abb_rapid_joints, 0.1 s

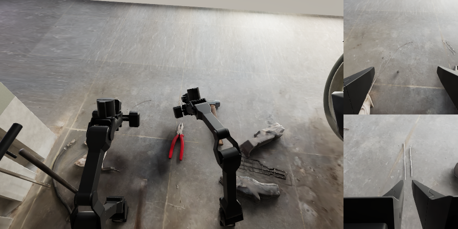R joints 18 123 99 -27 -1 -1, 535 -64 102, 60 20 -77, 33 -94 1, 11. L joints 0 70 75 -43 0 1, 357 241 288, 78 0 -62, -1 -100 -1, 85. Camera -119 5 973, 57 2 -82, 3 -100 0
T_ROB_R: MoveAbsJ [17.8,122.6,99.5,-27.3,-0.5,-1.4], vmax, fine, tool0;
T_ROB_R: g_MoveTo 11.0;
T_ROB_L: MoveAbsJ [0.4,70.3,75.2,-43.4,0.5,1.0], vmax, fine, tool0;
T_ROB_L: g_MoveTo 85.4;

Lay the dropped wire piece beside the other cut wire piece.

T_ROB_R: MoveAbsJ [17.7,120.8,97.9,-27.0,-0.5,-1.4], vmax, fine, tool0;
T_ROB_R: g_MoveTo 12.1;
